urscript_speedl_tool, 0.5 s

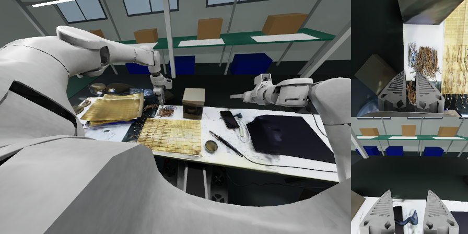R 401 437 524, 11 65 76, 99 0 -14, 119. L -148 521 615, -1 100 1, -17 1 -99, 34. Base. Head 11 49. Camera 569, -6 75 66, 100 9 0

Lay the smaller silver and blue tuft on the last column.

speedl(in_tool([0.000, 0.000, 0.000, 0.00, 0.00, 0.00]), a=5) # right
rq_move(1) # right
speedl(in_tool([0.043, 0.003, 0.056, -0.01, -0.02, 0.04]), a=5) # left
rq_move(189) # left
set_base([0.000, 0.000, 0.000])
set_head([0.00, 0.00])
